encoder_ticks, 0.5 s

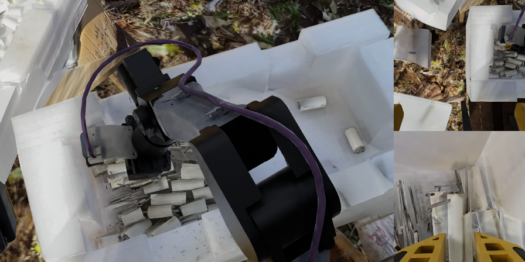R joints 12 128 81 -32 -21 -70, 419 -2 38, 11 39 -91, 99 -12 7, 20. L joints 13 78 98 -83 7 11, 279 193 377, 47 -1 -88, 0 -100 2, 93. Camera 67 8 887, 40 -14 -91, -33 -94 0
2185,3503,2972,1690,1807,1256,20,2196,2933,3163,1105,2125,2169,93

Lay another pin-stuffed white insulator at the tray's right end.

2146,3328,2854,1706,1867,1338,16,2196,2933,3163,1105,2125,2169,93
